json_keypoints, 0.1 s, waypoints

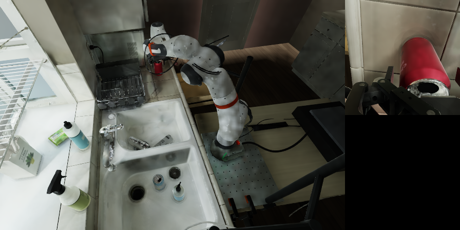R 341 -650 89, 1 -17 -98, 99 17 -2, 88. Camera 398 486 900, -9 -61 -78, -99 15 0
{"arm": {"points": [339.1, -629.6, 207.5, 287.7, -659.5, 90.2, 393.7, -641.1, 88.4]}}

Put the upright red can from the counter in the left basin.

{"arm": {"points": [338.6, -638.7, 201.8, 290.9, -670.7, 84.0, 394.5, -652.1, 84.0]}}
